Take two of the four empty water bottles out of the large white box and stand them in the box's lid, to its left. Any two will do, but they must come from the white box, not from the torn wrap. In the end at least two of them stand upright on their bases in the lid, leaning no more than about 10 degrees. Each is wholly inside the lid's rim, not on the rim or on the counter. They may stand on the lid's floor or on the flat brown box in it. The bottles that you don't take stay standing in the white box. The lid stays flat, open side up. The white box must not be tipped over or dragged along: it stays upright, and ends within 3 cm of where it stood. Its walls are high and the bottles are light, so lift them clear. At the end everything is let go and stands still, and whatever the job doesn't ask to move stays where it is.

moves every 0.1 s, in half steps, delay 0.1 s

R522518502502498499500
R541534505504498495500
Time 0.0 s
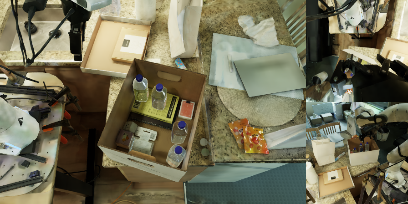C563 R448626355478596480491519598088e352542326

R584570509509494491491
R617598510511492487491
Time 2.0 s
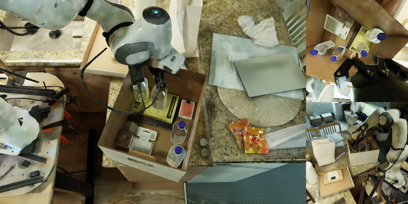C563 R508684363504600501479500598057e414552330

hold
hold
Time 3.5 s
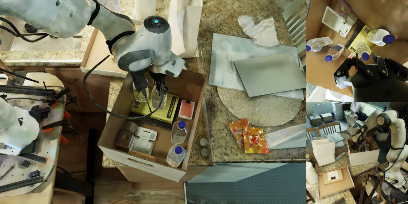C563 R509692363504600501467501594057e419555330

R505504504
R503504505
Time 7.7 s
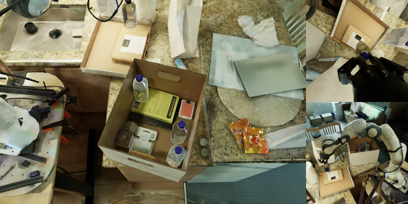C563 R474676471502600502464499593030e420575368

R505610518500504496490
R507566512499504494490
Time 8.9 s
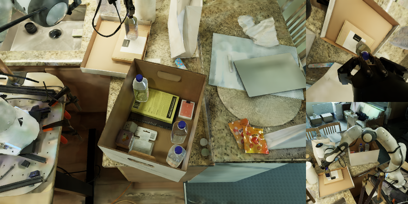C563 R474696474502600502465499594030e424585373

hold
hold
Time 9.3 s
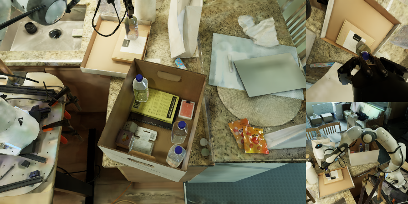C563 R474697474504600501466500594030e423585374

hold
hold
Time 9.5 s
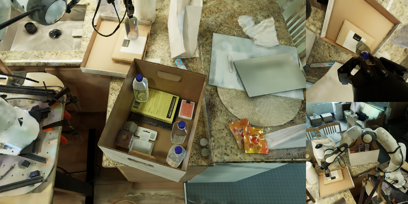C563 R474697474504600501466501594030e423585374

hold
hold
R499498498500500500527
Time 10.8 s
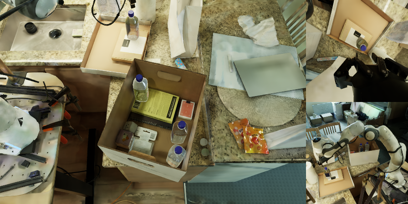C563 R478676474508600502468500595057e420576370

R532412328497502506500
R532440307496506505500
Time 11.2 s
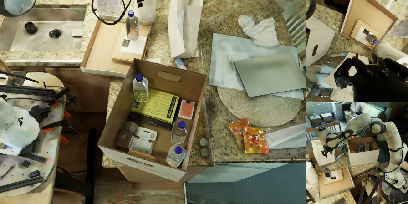C563 R489662452508600501472502596057e417563357

R526472309503514496500
R529478309503516494500
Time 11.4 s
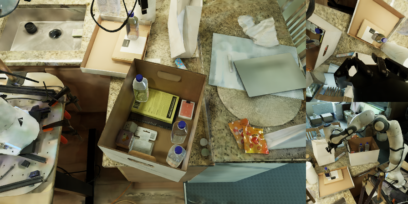C563 R493659438509600500476502597057e415558350

R532480310503518494500
R533482312504520491500
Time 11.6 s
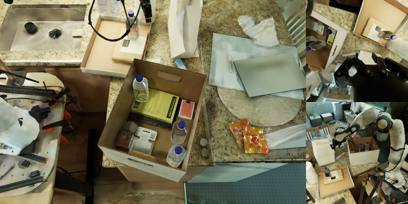C563 R498658424511599499481503598057e411553345

R534484315504520491500
R535486320504520491500
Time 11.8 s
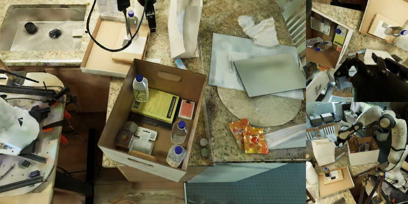C563 R503656410513599498487503599057e408550340

R536488322504522491500
R537492325506520490500
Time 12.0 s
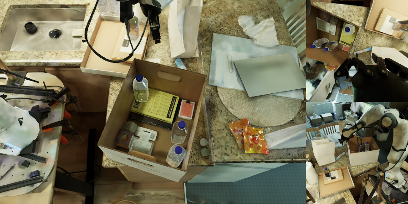C563 R508656395516599497494504600057e404548336

R541494328506520490500
R543498331507518492500
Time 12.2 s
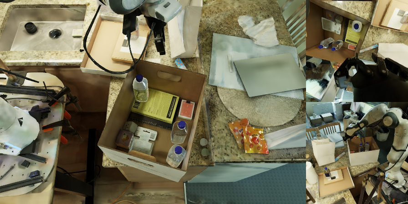C563 R513655381519598496501504600057e402546333

R544500333507518492500
R546510337505516493500
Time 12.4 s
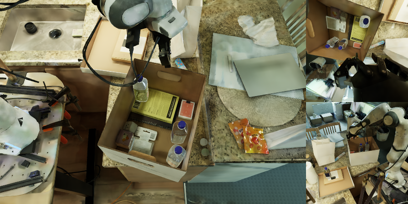C563 R518655367521598495508503600057e402546330

R549518337505514493500
R549540346506510494500
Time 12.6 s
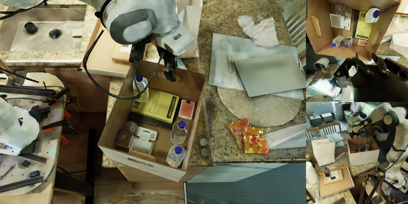C563 R522656353523597494513503599057e402546328

R553562353506506494500
R546604387505502497500
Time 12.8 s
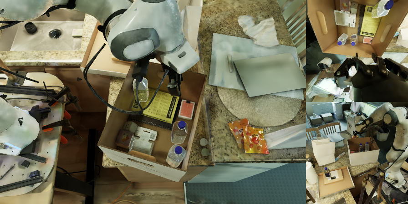C563 R526657340525597493517503598057e404546326

R539636417
R526666463505496502500
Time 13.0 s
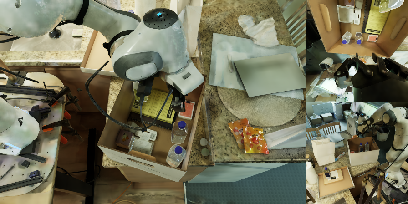C563 R529664329525596493519502598057e408548323

R518682490504496500500
R512654505
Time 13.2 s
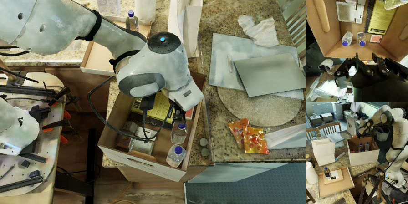C563 R530676325525597494520501598057e415552322

R510624506
R510570506
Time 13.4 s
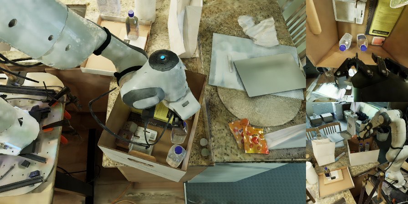C563 R530688325525597495518500598057e422557321

R512530505
R515504503
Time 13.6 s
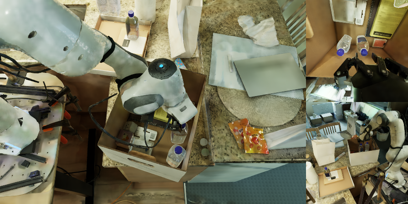C563 R530695326524597496518500598057e425559321

R514496501
R513498502
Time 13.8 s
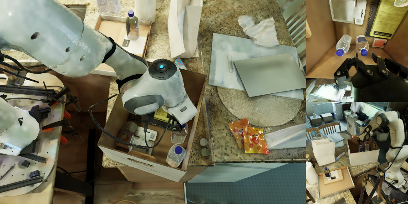C563 R530695326525597496518500598057e426560322

R508500502
R505502502
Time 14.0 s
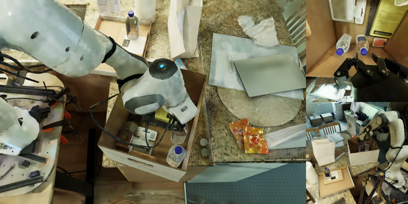C563 R531694326525597496518500598057e426560322

R504504503
R503504501
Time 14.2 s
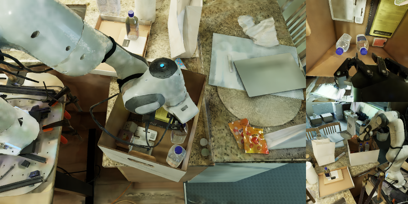C563 R531694326525597495518500598057e426560322

R502504499
hold
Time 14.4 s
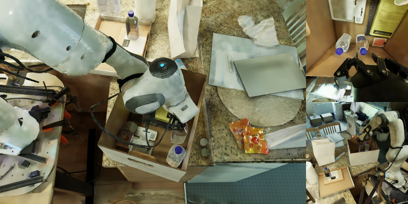C563 R531694326525597495518500598057e426560322

hold
hold
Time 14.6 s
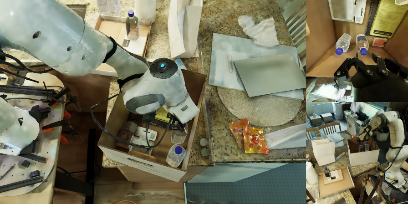C563 R531695326525597495518500598057e426560322

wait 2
R502518499
R502538499500500496500
R502544499499500494500
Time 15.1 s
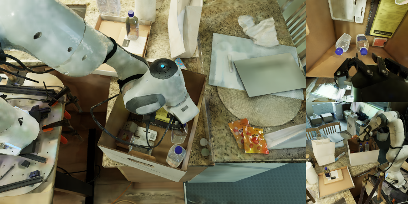C563 R532695326526596495518500598057e427561322

R500544500498500492500
R498530501
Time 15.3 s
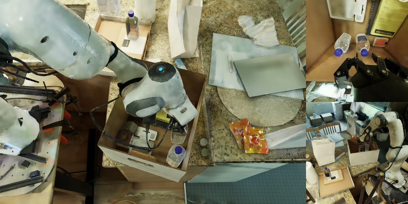C563 R532699326528596495518500598057e428563322

R496516500
R494504501
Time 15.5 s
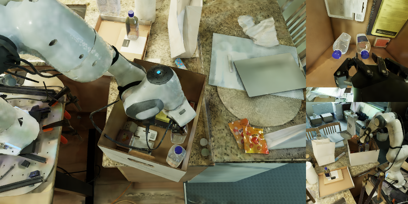C563 R532702326529595495518500598057e430564323

R495498498
R495498498
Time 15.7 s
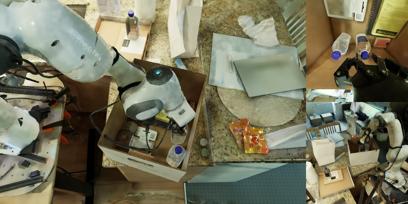C563 R533702326530595495518500598057e430565324

R493498499
R493498499500500500460
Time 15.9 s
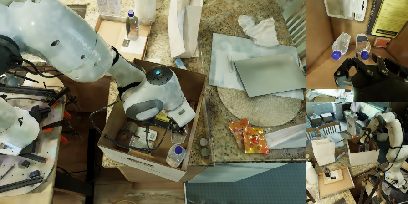C563 R533702326530595494518500598057e430565324

R493498499500500500460
R493498499501500502460
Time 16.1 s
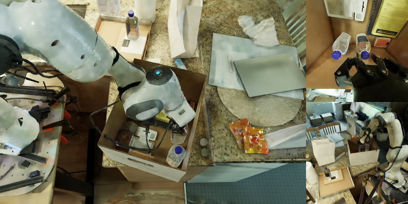C563 R533702326530595494518500598048e430565324

R493498499501500502460
R494498501501500502468
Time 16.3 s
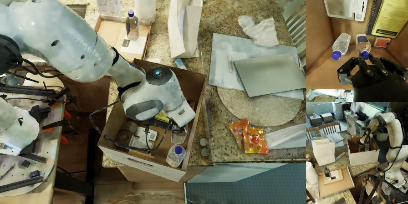C563 R532702326530595494518500598031e430565324

R496498500501500502470
R496498500500500500470
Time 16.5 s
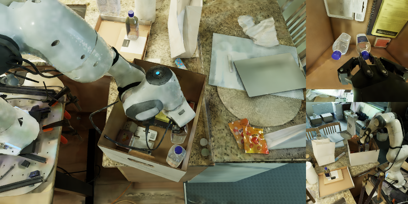C563 R532702326530595494518500598030e430565324

R496498500501500502470
R496498500
R496498500
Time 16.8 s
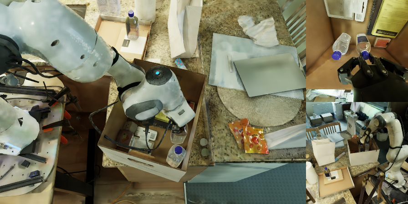C563 R532702326530595494518500598030e430564324

hold
hold
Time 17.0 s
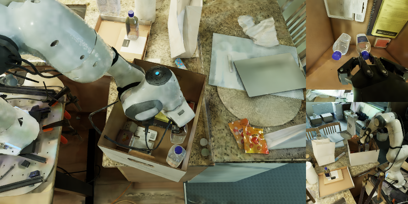C563 R532702326529595495518500598030e430564323

hold
hold
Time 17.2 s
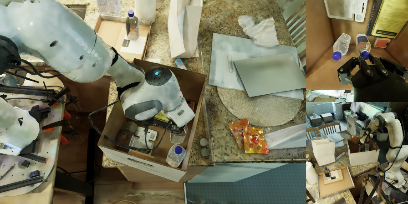C563 R532702326529595495518500598030e430564323

hold
R488476499
R474452498
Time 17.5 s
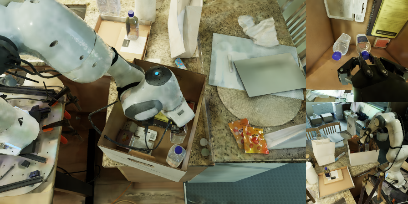C563 R532702326529595495518500598030e430564323

R470400498
R467354497
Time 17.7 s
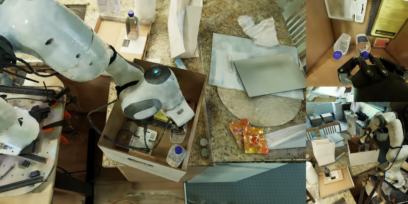C563 R531699326529595495518500598030e428562323

R470320507
R471304513
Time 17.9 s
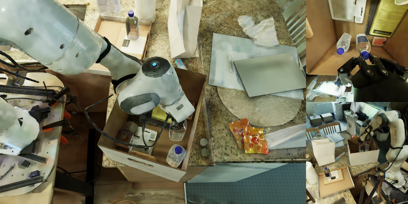C563 R530689326529595495518500598030e421557322

R465306532
R461314546
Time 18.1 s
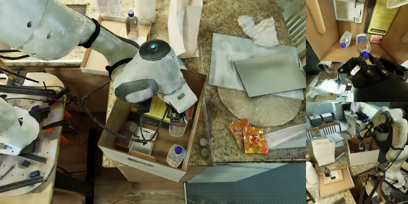C563 R528674327529595494518500598030e412550323

R453330569
R449344587
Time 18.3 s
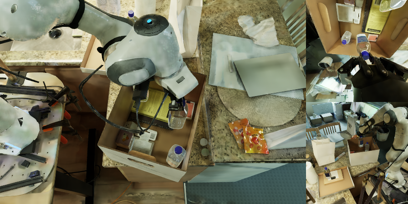C563 R526659331529595494518501598030e402546324

R441364609
R437380627
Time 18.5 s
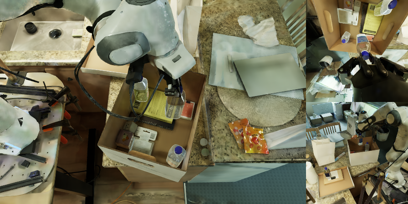C563 R522647338529596494517501599030e394543325

R434402643
R432418652
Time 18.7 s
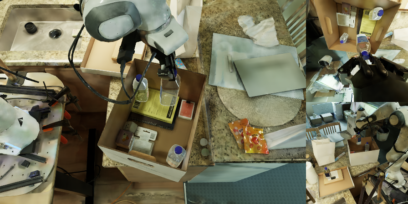C563 R517638347529596494516502599030e387541327

R432440660504504498490
R434454663504506498490
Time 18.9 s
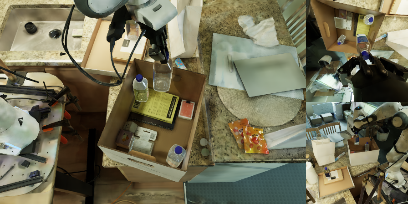C563 R510632359529596494515502599030e381540328

R435468665504506498490
R439478665502506499490
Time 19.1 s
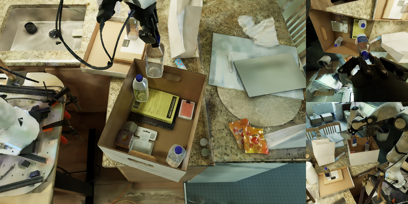C563 R503629372529596494515501599030e377540330

R443488667
R447496667
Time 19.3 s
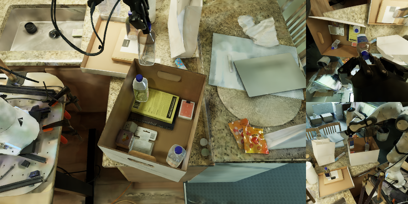C563 R496628385529596495516501599030e376540331

R451512670
R454526675
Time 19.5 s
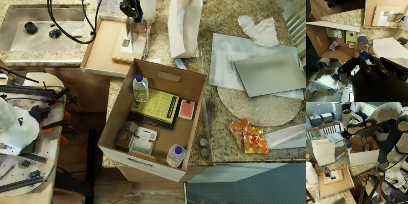C563 R490628397529595494516502599030e375540333

R460550674
R462566673505504502490
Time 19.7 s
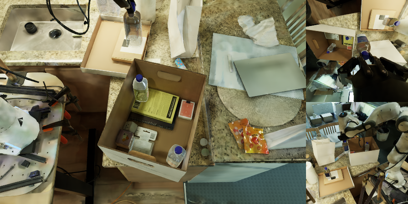C563 R483630409530595493516502599030e377541335

R469592665505504502490
R472610658505504502490
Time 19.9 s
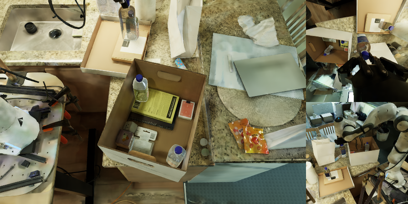C563 R478635420530595493515502599030e382542337

R480636645505506502490
R486654637508506502490
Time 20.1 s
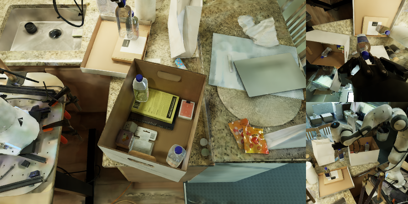C563 R473643429531595492516503599030e389544341

R496672618508504502490
R502684606508504502490
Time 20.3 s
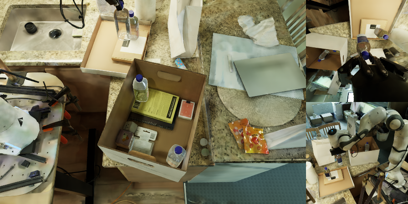C563 R470654436531595491516504599030e396547345

R510690586510504501490
R514694572510504501490
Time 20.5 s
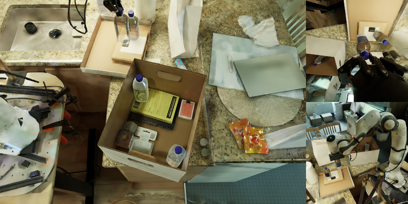C563 R468666441530595491516504599030e404552350

R517662557510504501490
R518630547507504501490
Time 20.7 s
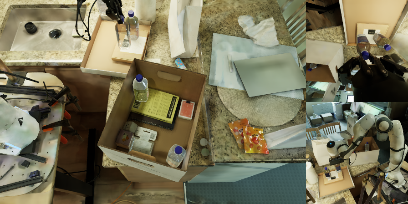C563 R468680444529595492516504599030e410557354

R520588541508504498490
R521558539507502496490
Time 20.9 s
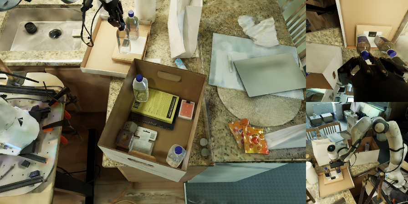C563 R467689444528596492517504599030e414561357

R517538536507502496490
R515530533507502496490
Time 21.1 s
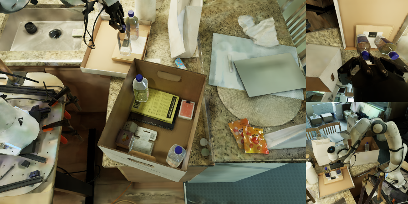C563 R468692445528596492517504599030e416563359

R516526530508502498490
R515524528508502498490
